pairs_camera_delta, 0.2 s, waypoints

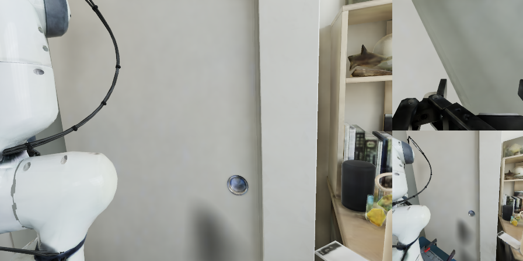R -605 112 902, 4 49 87, -85 -45 29, 89. Camera 481, -7 -98 -17

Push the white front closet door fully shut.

position x=+0 y=+2 z=+2 rotation rx=-0.3 ry=-0.1 rz=+0.0
